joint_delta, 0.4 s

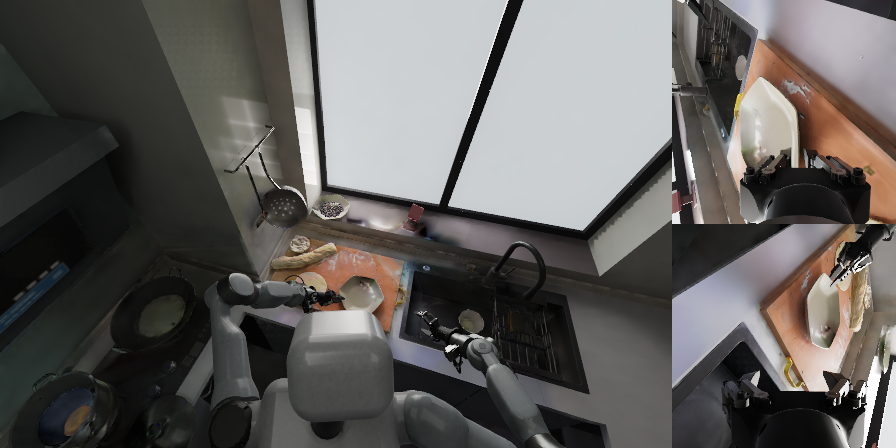R joints 44 -30 -101 115 -32 27 -16, 378 -375 327, 66 41 -63, 53 34 77, 88. L joints 146 75 -60 -78 0 -14 -18, 537 -58 245, 19 -75 -64, -16 62 -77, 19. Camera -100 -38 1499, 67 -1 -74, -5 -100 -3

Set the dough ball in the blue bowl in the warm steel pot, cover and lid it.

R500500500500500500500501 L521490466511519503524501
